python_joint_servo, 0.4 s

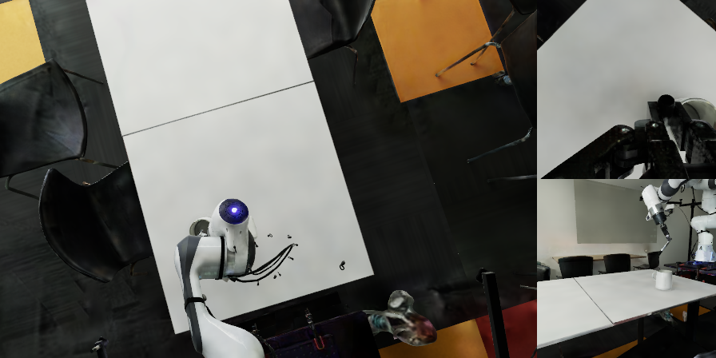R joints 34 23 -37 -105 33 103 33, 553 103 293, -28 34 -90, 76 64 1, 15. Camera 613 -89 1557, 8 -2 -100, -31 -95 0
arm.servo_j([0.601, 0.406, -0.642, -1.831, 0.585, 1.794, 0.568])
arm.gripper.move(0.015)

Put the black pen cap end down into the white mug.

arm.servo_j([0.485, 0.653, -0.539, -1.531, 0.734, 1.617, 0.598])
arm.gripper.move(0.000)
